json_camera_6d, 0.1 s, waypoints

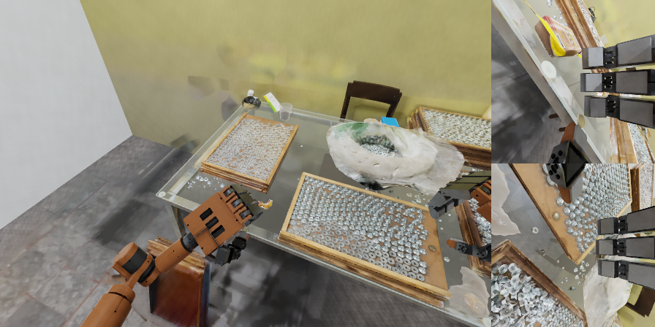R 527 171 596, -5 68 74, -41 66 -63, 57, tips -134 -48 135, -158 -114 132, -134 -143 130, -111 -169 117. L 2 200 737, 20 40 89, 15 -91 38, 23, tips -132 65 124, -122 94 119, -96 118 121, -71 141 109. Base. Camera 649, 0 -74 -67
{"right": {"position": [0.527, 0.171, 0.596], "rotation": [0.909, 0.334, -0.248, -0.413, 0.657, -0.631], "gripper": 0.057, "thumb": [-0.134, -0.048, 0.135], "index": [-0.158, -0.114, 0.132], "middle": [-0.134, -0.143, 0.130], "ring": [-0.111, -0.169, 0.117]}, "left": {"position": [0.002, 0.200, 0.737], "rotation": [-0.968, -0.056, 0.243, 0.147, -0.915, 0.376], "gripper": 0.023, "thumb": [-0.132, 0.065, 0.124], "index": [-0.122, 0.094, 0.119], "middle": [-0.096, 0.118, 0.121], "ring": [-0.071, 0.141, 0.109]}, "base": [0.000, 0.000, 0.000]}

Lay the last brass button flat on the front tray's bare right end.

{"right": {"position": [0.527, 0.170, 0.596], "rotation": [0.910, 0.333, -0.247, -0.412, 0.659, -0.630], "gripper": 0.056, "thumb": [-0.134, -0.048, 0.135], "index": [-0.158, -0.114, 0.132], "middle": [-0.134, -0.142, 0.130], "ring": [-0.111, -0.168, 0.117]}, "left": {"position": [0.000, 0.202, 0.738], "rotation": [-0.967, -0.061, 0.247, 0.135, -0.947, 0.293], "gripper": 0.021, "thumb": [-0.132, 0.065, 0.124], "index": [-0.122, 0.094, 0.119], "middle": [-0.097, 0.119, 0.121], "ring": [-0.070, 0.140, 0.108]}, "base": [0.000, 0.000, -0.001]}
